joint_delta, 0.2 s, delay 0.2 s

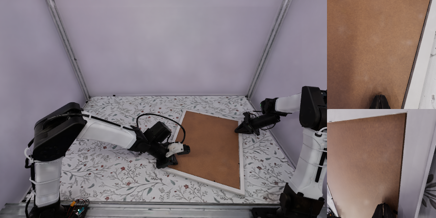R joints -12 119 74 -40 -42 8, 398 -369 26, 22 64 -74, -23 -70 -67, 0. L joints -58 115 67 -8 18 25, 205 -31 27, 3 -62 -78, -100 -2 -2, 0. Camera -179 3 650, 77 2 -63, 2 -100 -2

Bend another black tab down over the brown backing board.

R512479548435531518500 L500508498475498502500
